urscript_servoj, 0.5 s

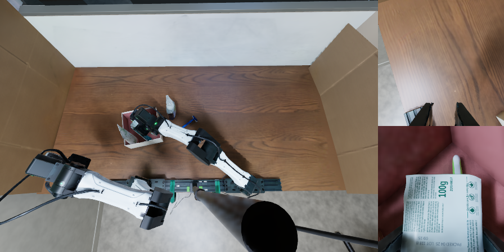R joints 58 148 119 -20 -9 4, 325 308 37, 20 63 -75, 86 -49 -17, 50. L joints 69 54 65 -66 0 0, 79 470 267, 19 53 -83, 94 -33 0, 19. Camera 28 31 907, 32 0 -95, -1 -100 0
servoj([1.0071, 2.5819, 2.0794, -0.3546, -0.1635, 0.0665]) # right
rq_move(117) # right
servoj([1.2088, 0.9448, 1.1373, -1.1563, 0.0061, -0.0032]) # left
rq_move(202) # left

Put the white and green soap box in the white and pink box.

servoj([1.0061, 2.5809, 2.0896, -0.3546, -0.1676, 0.0597]) # right
rq_move(229) # right
